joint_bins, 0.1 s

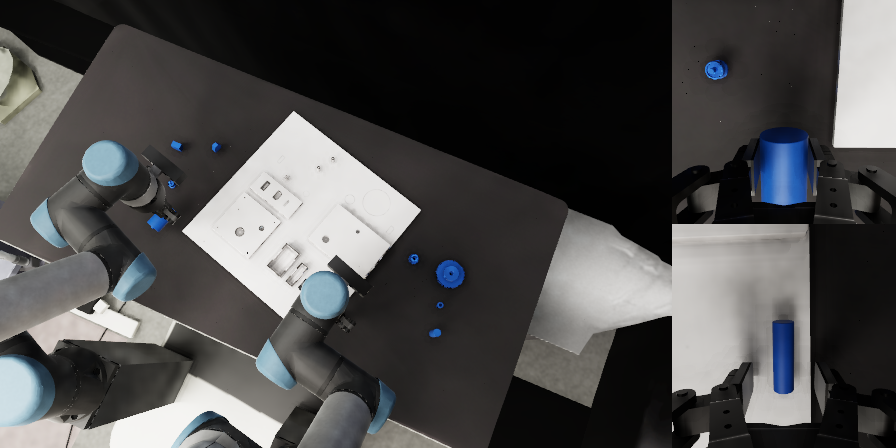R joints -191 -89 145 -145 -90 8, 345 -181 29, 0 0 -100, -33 -95 0, 42. L joints -202 -86 136 -140 -91 -6, 402 226 52, -1 -1 -100, -28 -96 1, 31. Camera 269 -231 1130, 22 9 -97, 39 -92 0

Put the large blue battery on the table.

128 128 128 128 128 128 127 128 128 128 128 128 128 0
